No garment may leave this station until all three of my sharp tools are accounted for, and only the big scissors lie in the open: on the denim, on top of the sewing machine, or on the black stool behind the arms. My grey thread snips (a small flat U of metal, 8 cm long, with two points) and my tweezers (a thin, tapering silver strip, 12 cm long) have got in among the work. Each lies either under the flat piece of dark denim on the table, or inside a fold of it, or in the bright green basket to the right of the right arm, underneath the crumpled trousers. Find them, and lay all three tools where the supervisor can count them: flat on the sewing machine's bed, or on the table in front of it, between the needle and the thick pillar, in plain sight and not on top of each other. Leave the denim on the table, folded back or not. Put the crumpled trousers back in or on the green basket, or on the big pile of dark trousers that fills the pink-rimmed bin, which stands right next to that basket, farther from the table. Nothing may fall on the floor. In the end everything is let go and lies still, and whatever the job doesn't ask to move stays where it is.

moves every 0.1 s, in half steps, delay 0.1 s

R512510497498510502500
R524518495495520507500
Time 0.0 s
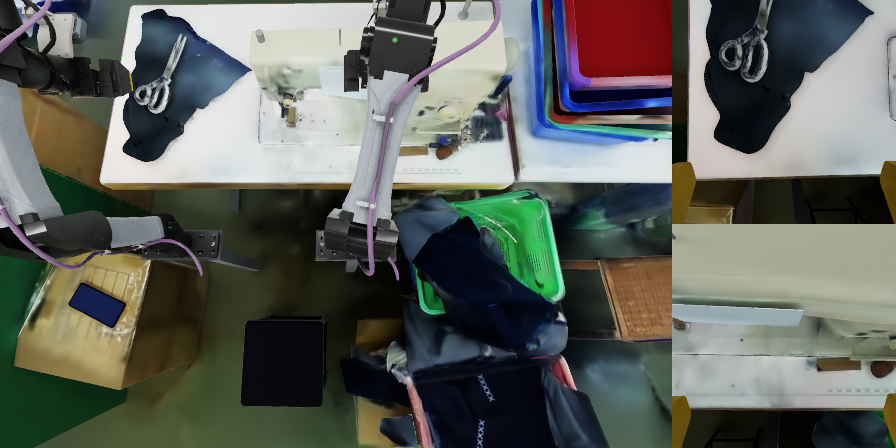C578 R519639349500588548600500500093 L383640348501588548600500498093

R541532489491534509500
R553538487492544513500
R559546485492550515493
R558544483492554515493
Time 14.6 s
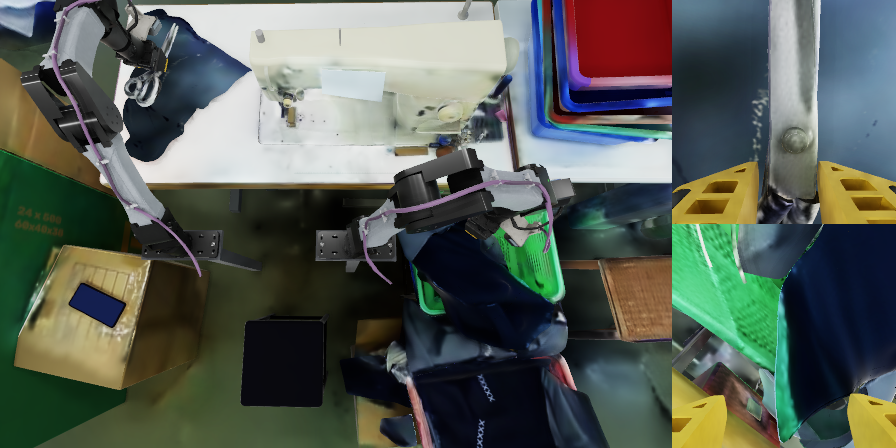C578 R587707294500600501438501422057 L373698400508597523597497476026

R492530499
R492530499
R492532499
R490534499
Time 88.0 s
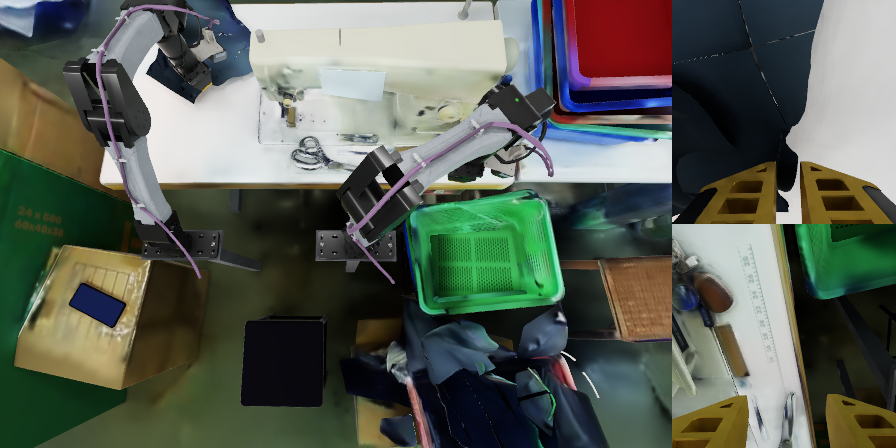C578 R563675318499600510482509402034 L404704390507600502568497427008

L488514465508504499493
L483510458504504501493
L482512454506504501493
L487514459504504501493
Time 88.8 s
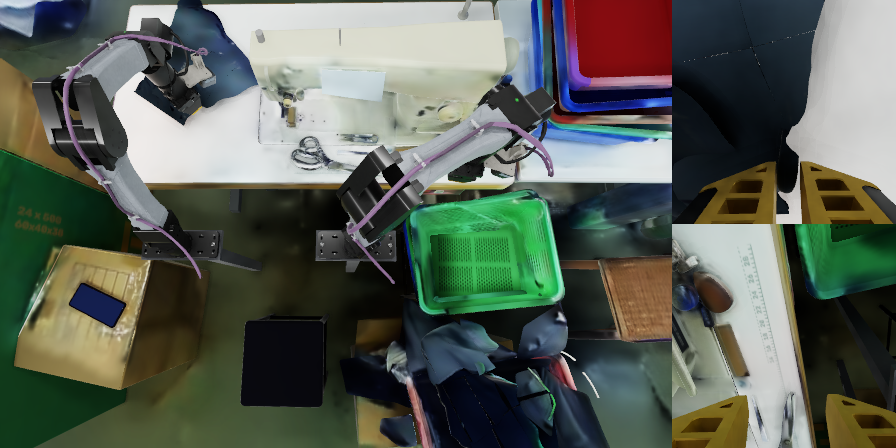C578 R563675318499600510482509402034 L397707372507600504568498427008

L475522445501504506493
L478520450499504506493
L478518452497504506493
L478520456499504508493
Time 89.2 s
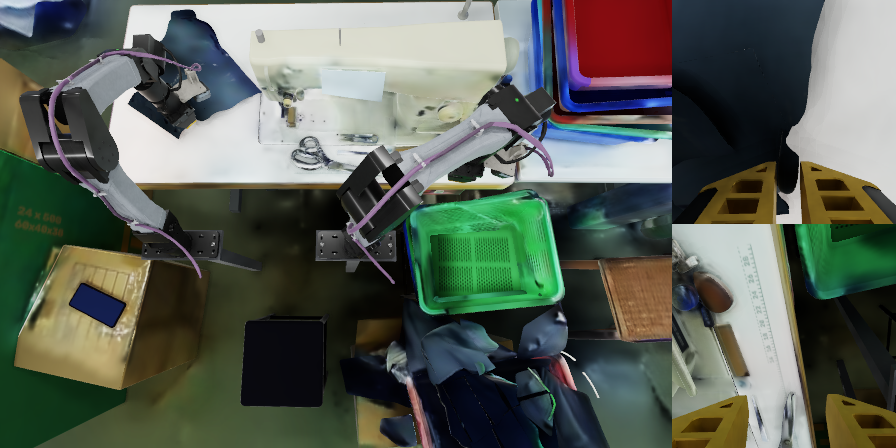C578 R563675318499600510482509402034 L393708364507600504568498427008

L483520462499504506493
L489516475497504506493
L493514491497504506530
L495516493497504506530
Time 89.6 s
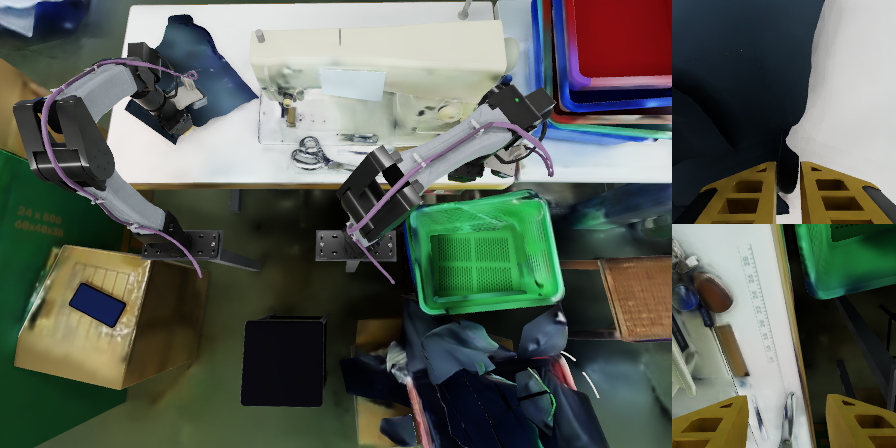C578 R563675318499600510482509402034 L392708360507600504568499427011

L495516493497504506522
L497516492497504506500
L497516494497504504500
L500512498
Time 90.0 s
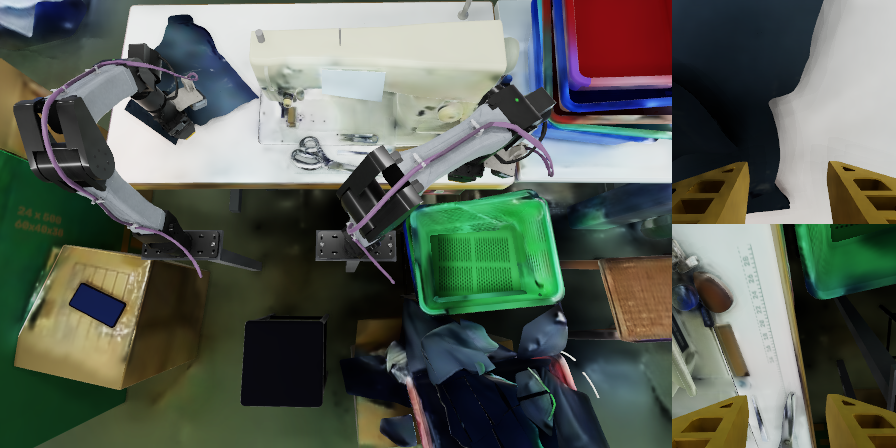C578 R563675318499600510482509402034 L391709359504600503568500427036

L503488496
L507464489
L505436479
L506410471500500500500
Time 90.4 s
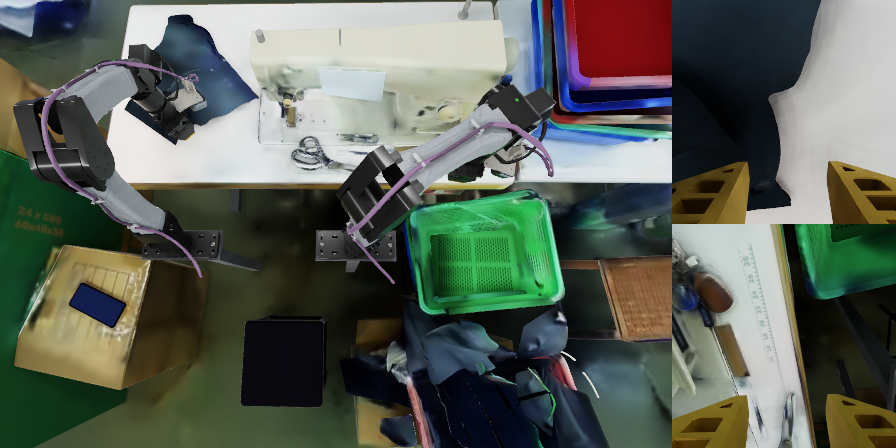C578 R563675318499600510482509402034 L390708358503600503568500426036

L499386460506500501500
L491378445508500501500
L483378428506500501500
L478380420506500501500
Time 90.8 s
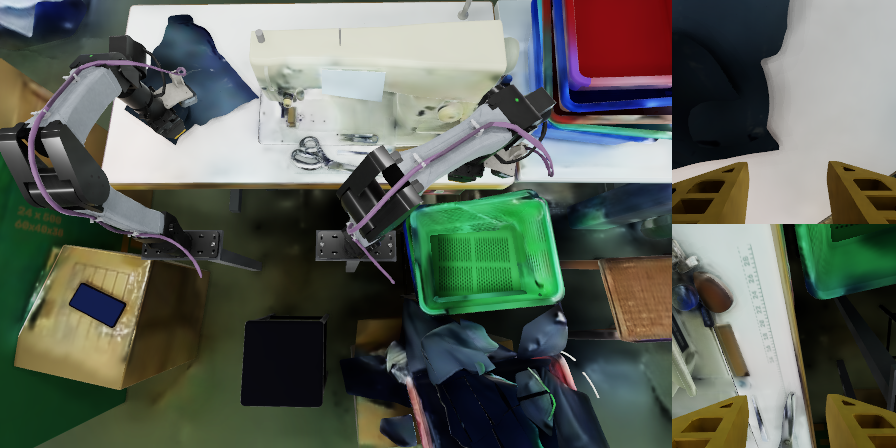C578 R563675318499600510482509402034 L390693353503600509567505426036

L476384418504500501500
L478388418504502501500
L483406430502502502500
L486424437
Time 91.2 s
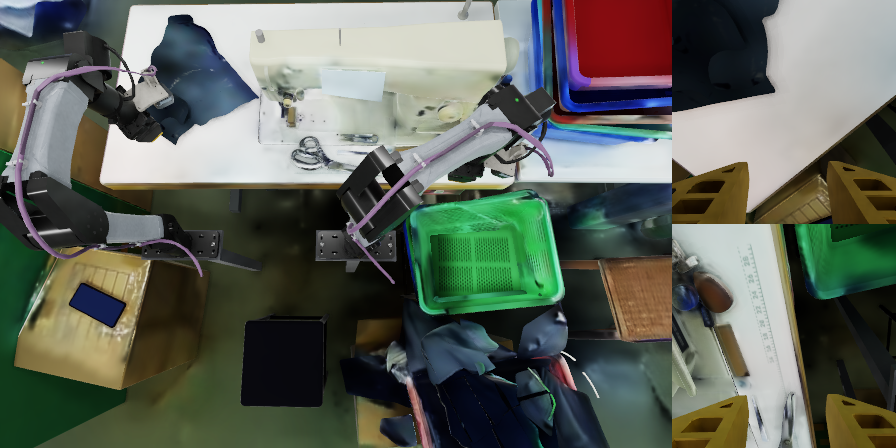C578 R563675318499600510482509402034 L386676343501599516568511427036

L494454456
L498474472
L502486484
L503486492
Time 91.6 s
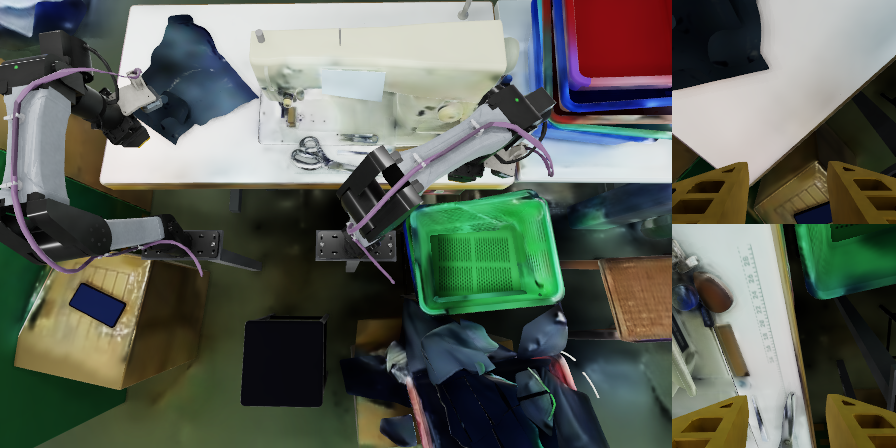C578 R563675318499600510482509402034 L384670337500599515567511427036

L501484494
L499486496
L500492498
hold
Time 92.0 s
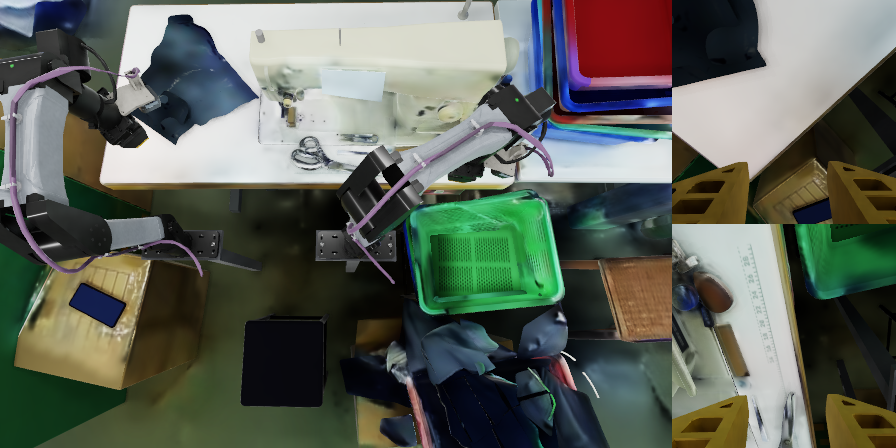C578 R563675318499600510482509402034 L384669336500599514567510426036

hold
hold
hold
hold
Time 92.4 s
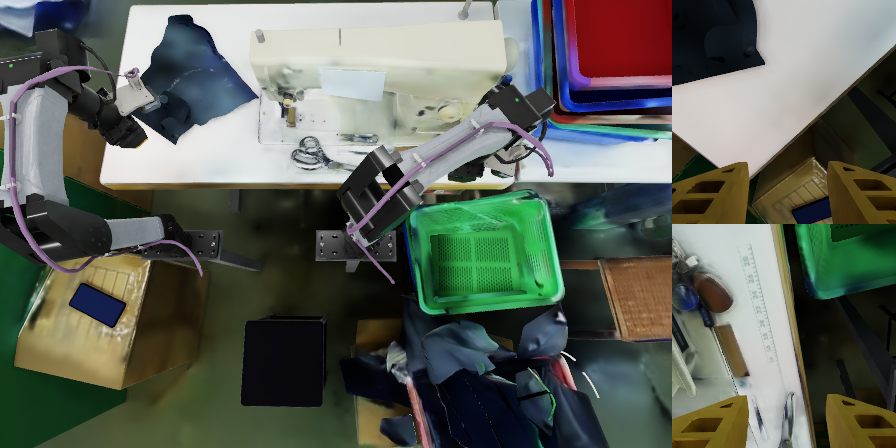C578 R563675318499600510482509402034 L384668336500599514567510426036

hold
hold
hold
hold
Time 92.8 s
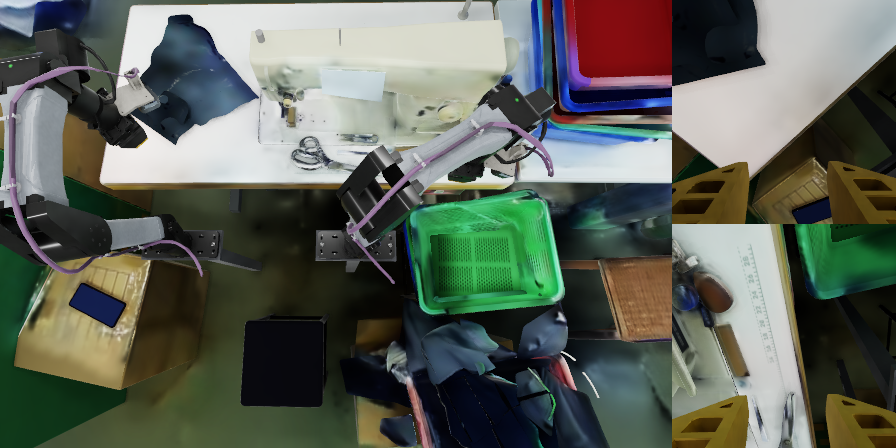C578 R563675318499600510482509402034 L384668336500599514567510426036

hold
hold
hold
hold
